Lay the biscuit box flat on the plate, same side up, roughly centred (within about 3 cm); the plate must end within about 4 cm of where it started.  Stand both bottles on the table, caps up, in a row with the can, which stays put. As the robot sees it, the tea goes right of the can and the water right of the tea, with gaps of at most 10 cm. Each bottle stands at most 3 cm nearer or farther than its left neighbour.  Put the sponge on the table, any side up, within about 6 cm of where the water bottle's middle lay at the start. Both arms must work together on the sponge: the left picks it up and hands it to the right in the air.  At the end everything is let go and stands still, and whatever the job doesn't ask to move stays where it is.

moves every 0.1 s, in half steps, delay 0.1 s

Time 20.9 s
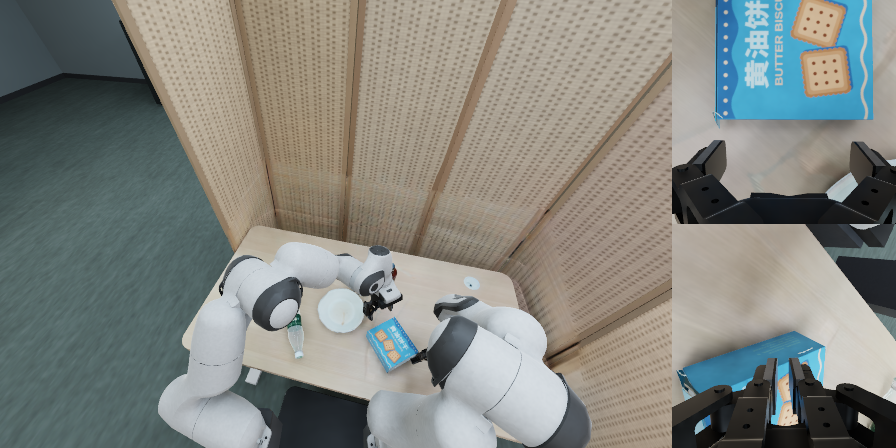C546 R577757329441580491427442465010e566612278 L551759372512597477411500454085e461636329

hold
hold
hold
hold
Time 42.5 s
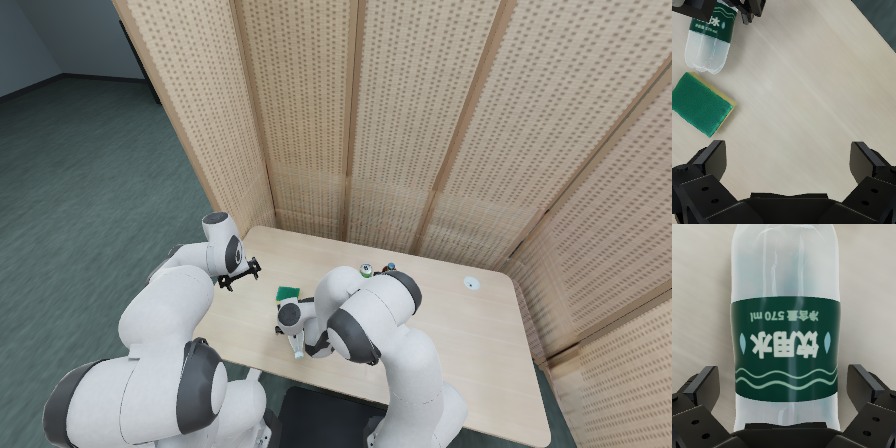C546 R463776363493596526596500526085e525629313 L420717380502600496416500446085e435612271

R504490499
R504492499
R504492499
R504492499
R504492499
R504492499
R505494496
R506496495
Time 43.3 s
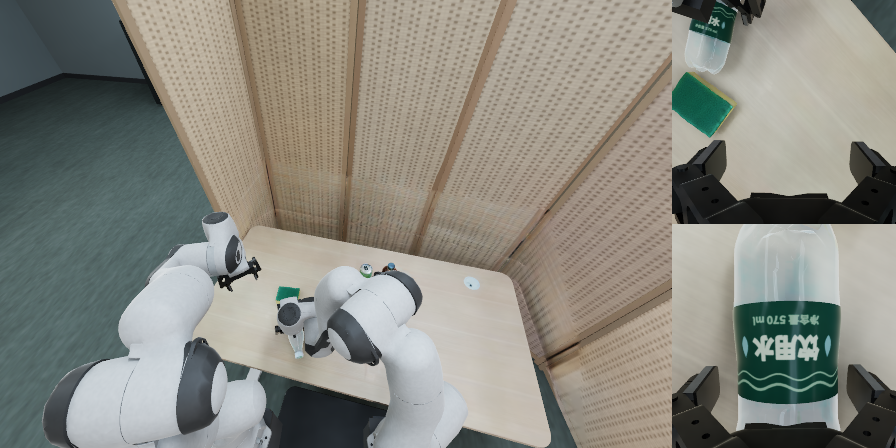C546 R463776363492596526596501526085e525629312 L420717380502600496416500446085e435612271

R506498495
R506500495
R505500496
hold
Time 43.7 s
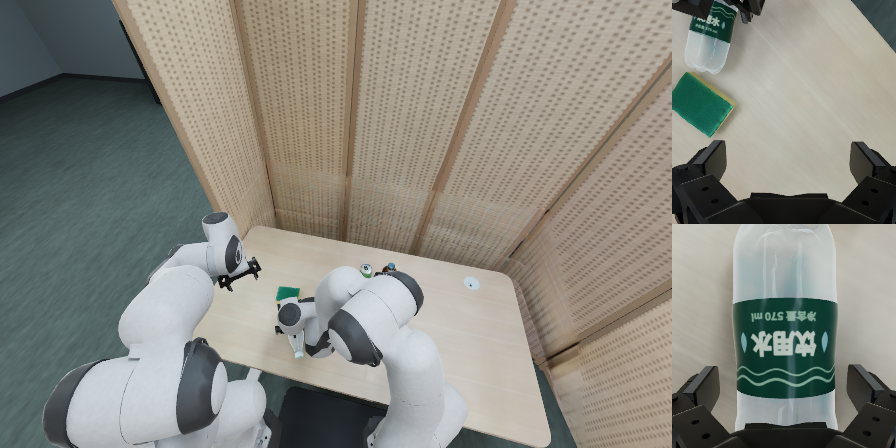C546 R463775363492596526596501526085e525628312 L420717380502600496416500446085e435612271

hold
hold
hold
R500500503502500499460
R500500503502500499460
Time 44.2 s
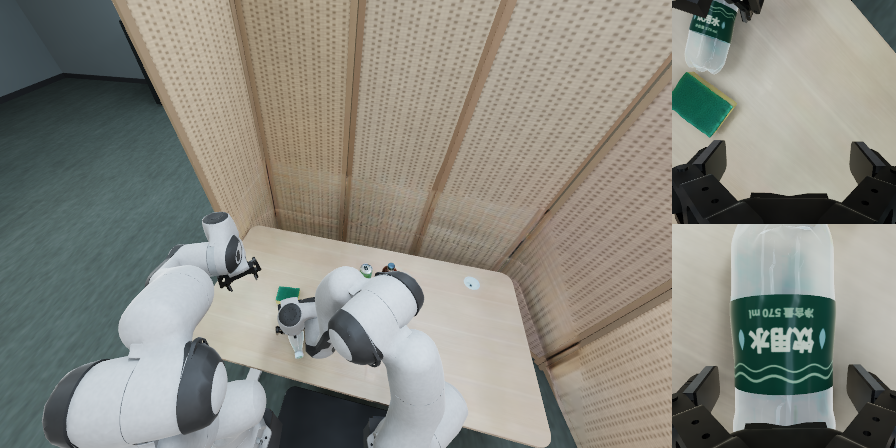C546 R464775362492596526596501526084e525628312 L420717380502600496416500446085e435612271

R498500501502500499460
R498500501500500500460
R500502503500500500460
R500504503500500500460
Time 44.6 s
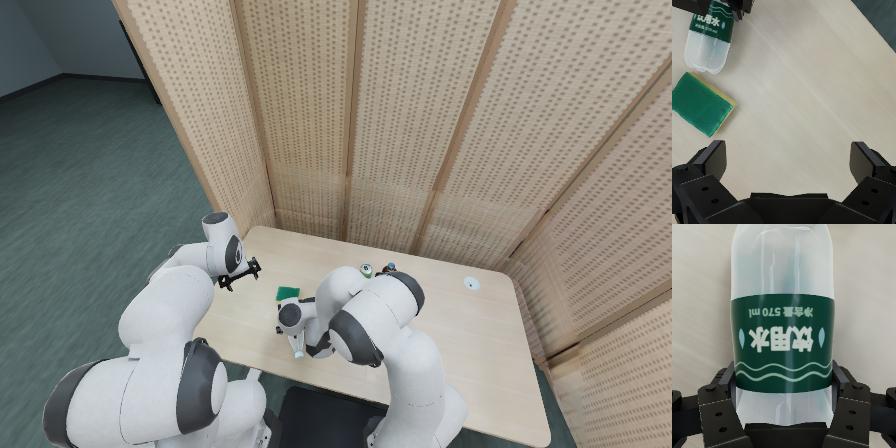C546 R464775362492596526596500526053e525628311 L420717380502600496416500446085e435612271

R500504503500500500460
R500504503500500500460
R500504503
R500504503
